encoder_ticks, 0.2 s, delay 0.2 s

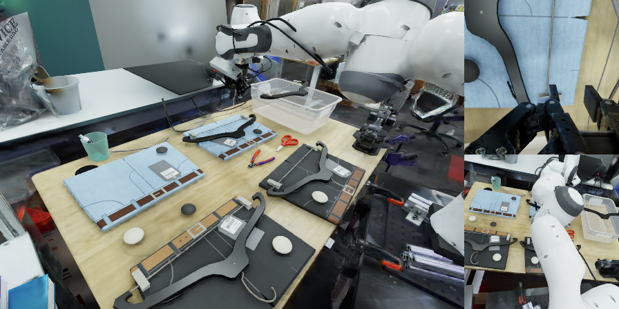R joints 20 77 -68 -58 63 113 68, 793 -203 140, 13 -18 -98, 97 -19 16, 33. Camera 308 608 481, 42 -71 -56, -83 -55 7
2277,2925,1272,1388,2763,3338,2820,33

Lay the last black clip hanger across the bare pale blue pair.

2197,2896,1264,1432,2750,3274,2758,32
